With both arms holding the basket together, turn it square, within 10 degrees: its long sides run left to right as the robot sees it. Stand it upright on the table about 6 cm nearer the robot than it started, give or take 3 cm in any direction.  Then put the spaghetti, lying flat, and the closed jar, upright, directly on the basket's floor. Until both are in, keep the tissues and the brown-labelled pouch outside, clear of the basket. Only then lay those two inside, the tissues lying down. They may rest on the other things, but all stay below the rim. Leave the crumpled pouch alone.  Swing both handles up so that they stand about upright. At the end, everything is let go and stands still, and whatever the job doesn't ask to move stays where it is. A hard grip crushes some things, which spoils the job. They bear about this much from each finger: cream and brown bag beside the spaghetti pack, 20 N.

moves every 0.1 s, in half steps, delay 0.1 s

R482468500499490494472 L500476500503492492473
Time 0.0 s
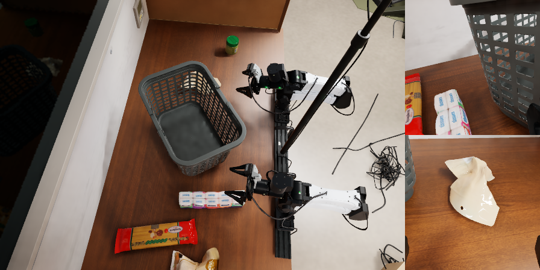C562 R547773471414539534533492594097 L526759343403509523524519595098

R464436501499482490472 L502452498506486485473
R439382498500466484487 L501408492511474480487
R420340490500452486500 L498370482516462482500
R405324484500444488500 L493366479517452480500
R400330479498440486500 L491372475519446479500
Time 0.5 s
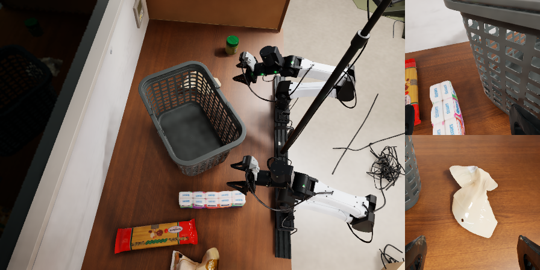C562 R539758473418552524522490597070 L527751347406528518523514596071

R392344474498440488500 L487384478521442479500
R382352475501442490500 L484388484522440481500
R369376469501446492500 L481398496524440483500
R358396462501448492500 L479406507526440484500
R346428450499452492500 L473424524530440486500
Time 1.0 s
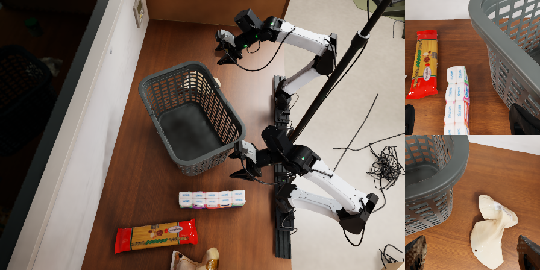C562 R516733471427568494488495599070 L526735348416554493499511599071

R335446445499456494500 L469438538533442488500
R335478443499462494500 L465464557532444486500
R339498441499466494500 L461484570532444484500
R366506449498474498500 L465494567531452490500
R389504456498478500500 L470504564529460492500
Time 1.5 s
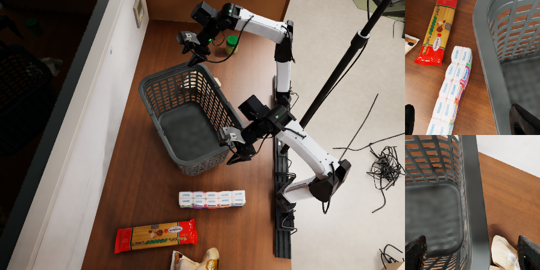C562 R482730461439575476462499593070 L521731358437572472469509595071

R438494472499486504500 L485498540524474499500
R465484482499492508500 L491490525519484504500
R488482487499494508500 L499486510513492506500
R490482487499496508500 L499484508507496505500
R492490489499496504500 L499486506505498505500
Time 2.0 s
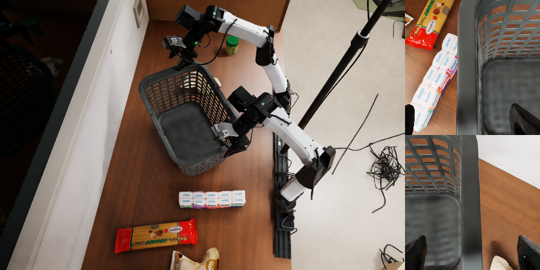C562 R473731458441576472457500590070 L518733363444577470456502590071

R492490489499496504500 L497486506505498505500
R492490489499496504500 L497490504
R495498493 L497492504
R496504497 L498496502
R498504498
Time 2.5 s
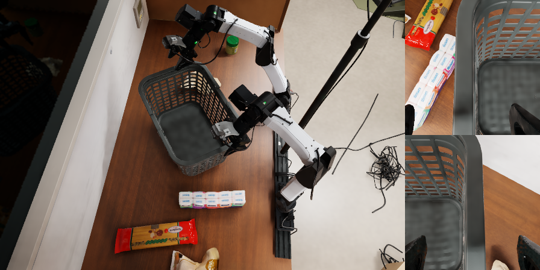C562 R472729457440575471456500590070 L518731364442577472455499589071

R498502500
hold
hold
hold
hold
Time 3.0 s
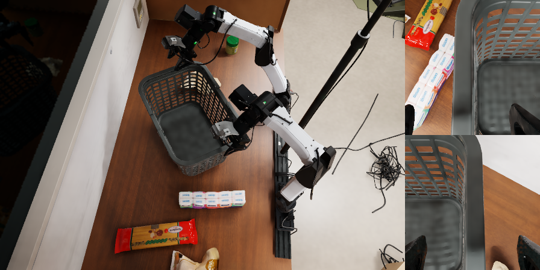C562 R472730457440575471456500590070 L518731364442577472455499589071

hold
R489528495 L489528495
R477558491501500496500 L479556491
R476584487501500490500 L480580483
R478586487503502490500 L484580470493502495500
R487566496503504490500 L494548473496504497500
R499548504503506490500 L503522477497504496500
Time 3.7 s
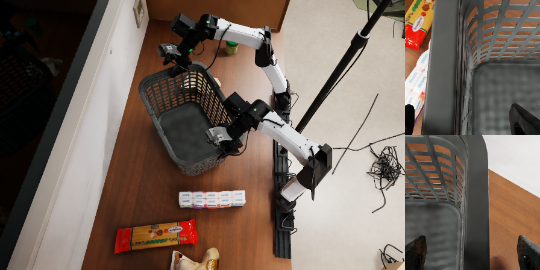C562 R466738454440574469453499588070 L513743365441576472455498589071

R501530510503506494500 L506504485
R504522512501506496500 L506502487
R503520510501506494460 L506504487500502498460
R505516509501506496460 L506504487500502498460
R503498510502506498472 L505494491502502498472
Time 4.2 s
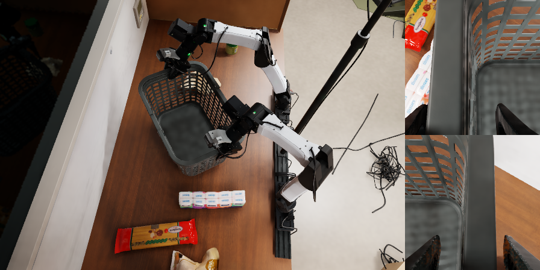C562 R466743453442576470453500588040 L513744363441576471455499590041

R505486507501504496490 L504484497502502498490
R513470504500506498495 L500478498502504498495
R515464506501506504495 L496472499500508498500
R532464512501512508500 L489472491500516500500
R555466517501520508506 L482472486498526502500
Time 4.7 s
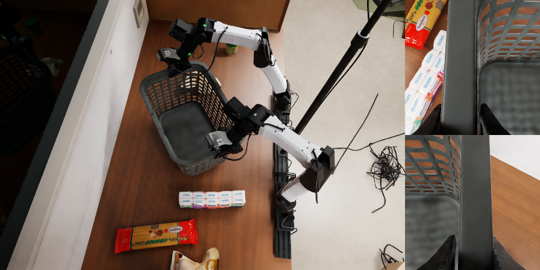C562 R467744455444578472457502590025 L513744362443577473456499590026

R582468521503530506500 L478472483497536504506
R596466524503534506500 L478478483497540504500
R606466522505538505500 L474478483495544505500
R610466522505540505500 L468480486495546505500
R611466517505540507500 L466480490495546505500
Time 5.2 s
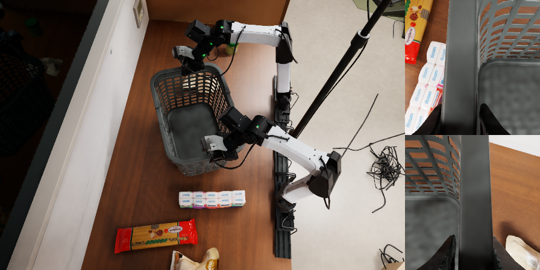C562 R484744458440579484478503597025 L509743358439578486475499597025

R607468512505538507500 L467480492495546507500
R596468505505534509500 L471480494495542507500
R587468503505530509500 L473478497497538506500
R567470501505524509500 L478478501497530508500
R553470501505520509500 L480480505497526508500
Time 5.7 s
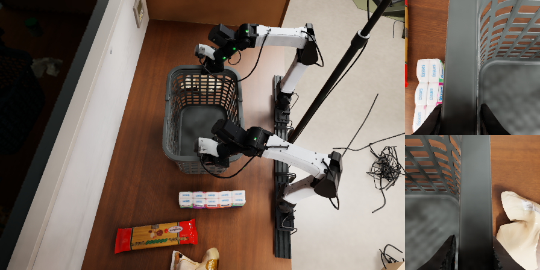C562 R504743459439580499502503600025 L503744356439579501500499600026

R529480504506512511500 L485490506499518508500
R517490504506508511500 L489498506499512508500
R507496505507502509500 L495504505499508508500
R504502503507502505500 L499508504499506504500
R504502503506500503500 L499508504
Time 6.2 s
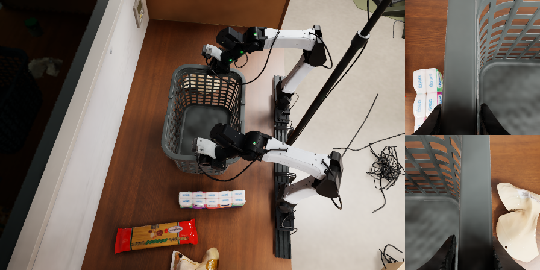C562 R509744459437578503509503600025 L501744356436577506508499600025

R504502503506500503500 L499508504
R504502503506500501539 L501508504498504500539
R504502503506502501539 L501510504498504500539
R503498504506500501520 L501508504498502498520
R503498504 L501502504
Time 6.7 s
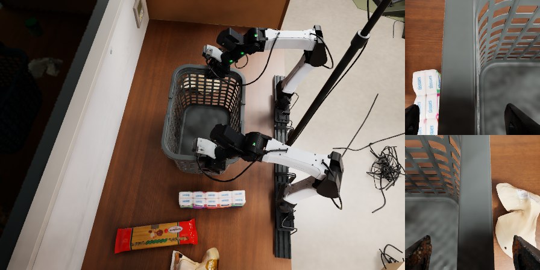C562 R509744459437577504509502600063 L501745356436576506509500600064

R502494502
R502494500
R500494500
hold
hold
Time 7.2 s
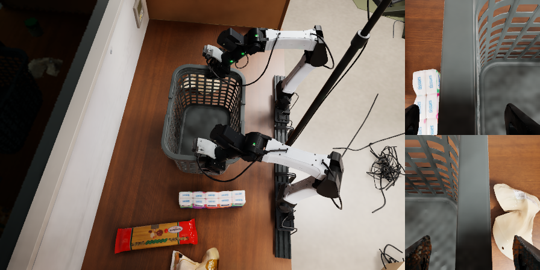C562 R509744460436577506509500600063 L501745356436576506510500600064

hold
R510468499 L506470499
R518436498 L514442498
R527394506496504501500 L514402496
R528362514497510506500 L511380492503498506500
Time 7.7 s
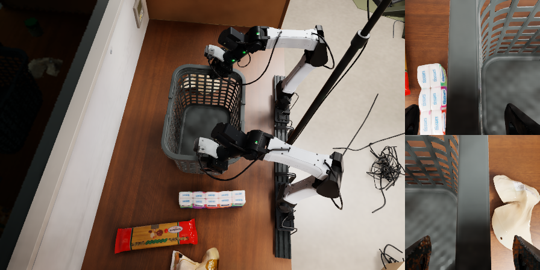C562 R513741459440580506509499600063 L504741355438579505510501600064

R550406556487530494500 L482406454495492495500
R565462596481548480500 L449438420490486485500
R569516624474562469500 L422496397485484478500
R561536625472560469500 L412534401487488476500
R549546627471554476500 L414566413487492476534
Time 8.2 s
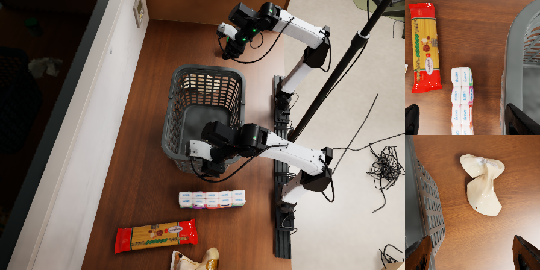C562 R528731476455588515534502594063 L497728341446584493499508600064

R541552628473548479500 L415580421489494477534
R533558629477540481534 L416592429491496481516
R527564630480534483534 L412594429492496485500
R522566632482530484515 L414598433492496485500
R518568635482528486500 L416602432490494485500
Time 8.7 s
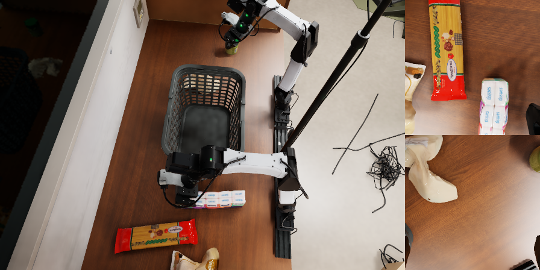C562 R539745504478597513565504576096 L480748324461591483494516599097

R513568640484526488500 L416604430488492487500
R511572642486526488500 L416604427488492487500
R513574644488526487500 L418602426488492487500
R517574643488528485500 L420602426488492487500
R521582624490524487500 L433602436490492487500
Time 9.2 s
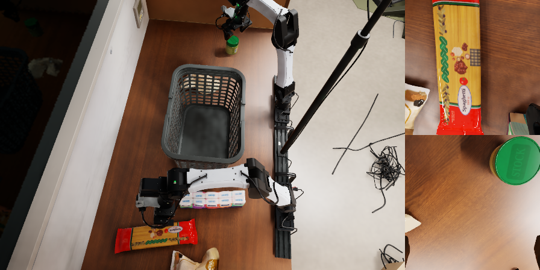C562 R542761533491599506579503561096 L463771312473593476491523597097

R520590608492522489500 L448602446492494485500
R517586570495516491500 L471590464496496486500
R508578547499512496500 L484578474498498488500
R507548523500508498500 L494544483499498494500
R513532504494506497500 L494518485
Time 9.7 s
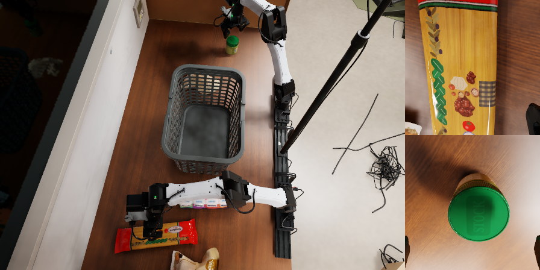C562 R544777549497600504584500554096 L455791306483595472491527596097

R512522502494506497500 L496504486
R513520504494506497500 L496502486
R513520504494506497500 L496504486
R513520504494506497500 L496504486
R510516503496506499500 L496504488
R504508503 L495504491
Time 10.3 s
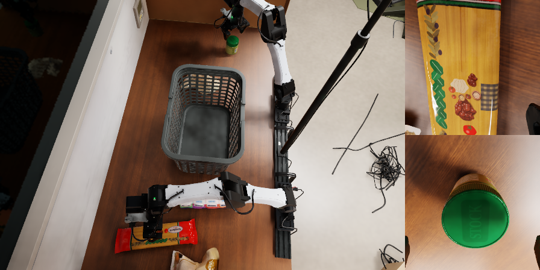C562 R545779550498600502585500553096 L455791305484595472491527596097

L497506496
L500506500
L500504502
hold
hold
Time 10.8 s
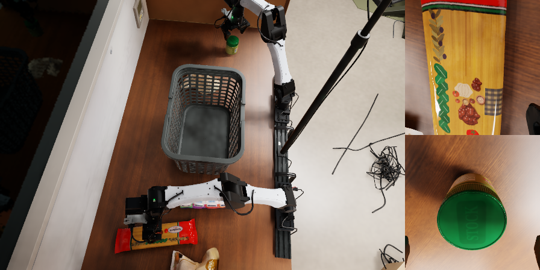C562 R545780550499600502586500551096 L454792304483594472490527596097

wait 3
R500524500 L505518495500500498500
R498548500 L507532491499500496500
R500566500 L511548490501498494500
R500570500 L513554492501498494500
R500570500 L513552494501498494500
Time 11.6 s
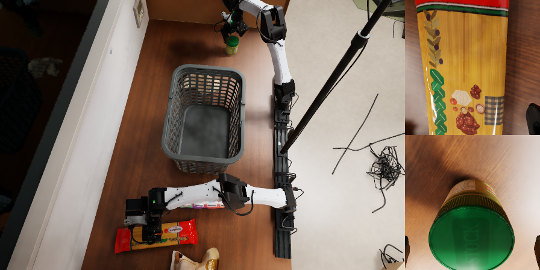C562 R545787551498600503586500551096 L453795303482594471490527596097

R502568500 L514546496501500494500
R502544498 L512530496
R502520498 L512520496
R500504500500500500464 L511516494
R498500502502500500464 L509514495
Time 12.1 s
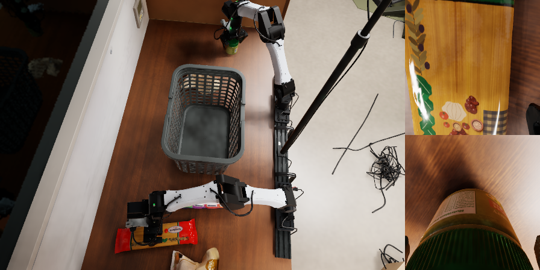C562 R545797550499600501586500551087 L454801303483594472490527596097

R498500502502500500484 L509514491
R498500502502500500494 L510514487503500496500
R498500502502500500494 L512516482503500496500
R498500502502500500494 L510516483505500495500
R501472494502498500504 L508512485508500497500
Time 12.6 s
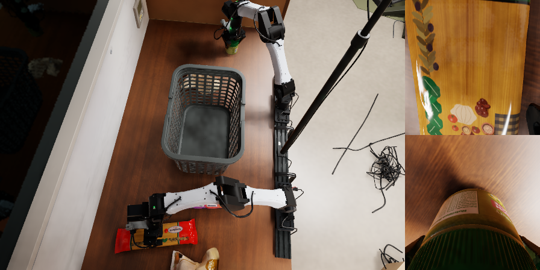C562 R545797550499600501586500551067 L454802300484594471490527596097

R504444485 L506510487508500499500
R500406458507492507500 L506514485512502498500
R492370439514484514500 L506516487516500500500
R481334420524476525500 L504520487520500499500
R467322404526468531500 L504520487524500499500
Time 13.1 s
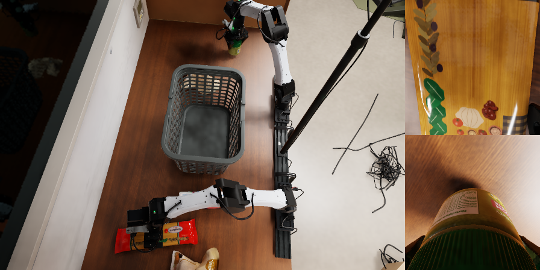C562 R548790544499600501586500552068 L454802299483596478491521597097

R463332388524464531500 L502522488526500501500
R464346382520462532500 L503524490526500501500
R468356379518462530500 L503520490526500501500
R470356379518462530500 L501514492524500501500
R469356377518460532500 L501508494516500502500
